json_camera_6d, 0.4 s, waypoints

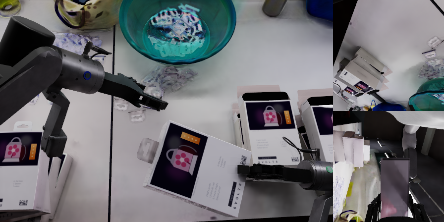R 132 110 537, -97 -13 -20, 23 -28 -93, 48. L -34 -31 595, 63 16 76, -60 -52 61, 70. Camera 803, 1 -39 -92
{"right": {"position": [0.132, 0.110, 0.537], "rotation": [-0.060, 0.951, -0.303, 0.232, -0.282, -0.931], "gripper": 0.048}, "left": {"position": [-0.034, -0.031, 0.595], "rotation": [-0.493, 0.839, 0.231, -0.598, -0.519, 0.610], "gripper": 0.070}}

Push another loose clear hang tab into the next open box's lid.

{"right": {"position": [0.028, 0.102, 0.544], "rotation": [0.011, 0.951, -0.309, 0.166, -0.306, -0.937], "gripper": 0.006}, "left": {"position": [-0.057, -0.069, 0.634], "rotation": [-0.296, 0.951, -0.087, -0.883, -0.238, 0.404], "gripper": 0.070}}
